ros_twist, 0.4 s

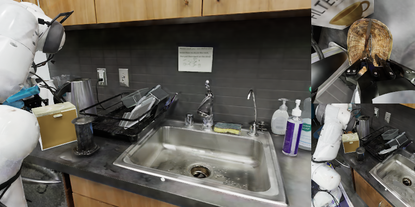R 402 529 57, 22 -14 -97, -71 66 -26, 28. Camera -115 -497 422, 81 51 -29, 53 -85 -2

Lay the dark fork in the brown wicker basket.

twist: {linear: {x: -0.028, y: 0.019, z: 0.195}, angular: {x: 0.00, y: 0.00, z: 0.00}}
gripper: {position: 0.028}
